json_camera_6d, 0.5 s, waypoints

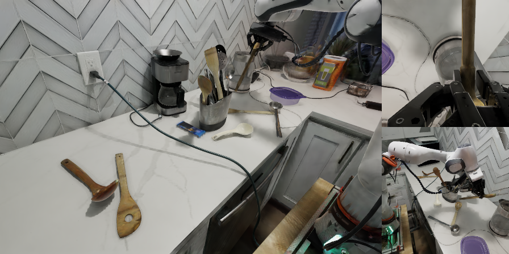R 334 -395 987, -11 52 85, -89 -42 14, 22. Camera 465, 5 -84 -54
{"arm": {"position": [0.334, -0.395, 0.987], "rotation": [-0.432, 0.741, -0.514, -0.895, -0.424, 0.140], "gripper": 0.022}}

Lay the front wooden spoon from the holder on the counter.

{"arm": {"position": [0.287, -0.280, 1.064], "rotation": [-0.829, 0.188, -0.527, -0.465, -0.755, 0.462], "gripper": 0.000}}
